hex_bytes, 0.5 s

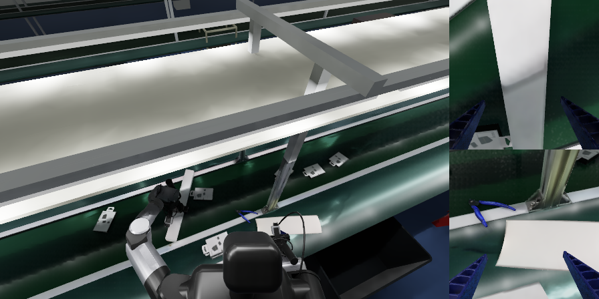R 246 1196 391, -14 59 80, 99 2 16, 103. L -320 1205 511, -1 100 0, -99 -1 13, 103. Camera 1284, -1 76 65, 100 2 0

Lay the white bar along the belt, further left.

8008008008008008000007FC81D83C8017E07E6000
